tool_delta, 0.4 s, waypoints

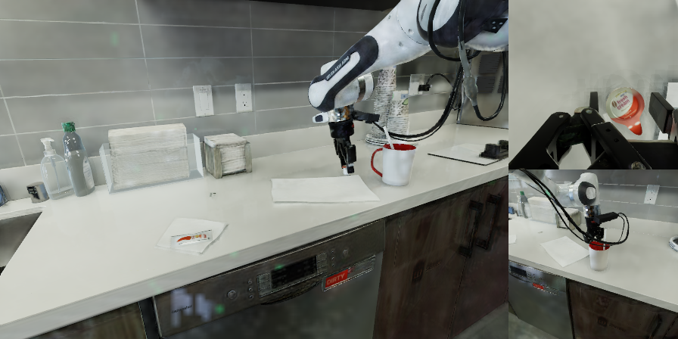R 304 291 869, 19 98 -1, 3 -2 -100, 53. Camera 314, -1 31 95, 100 5 0

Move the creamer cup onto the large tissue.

R502498499501501499499
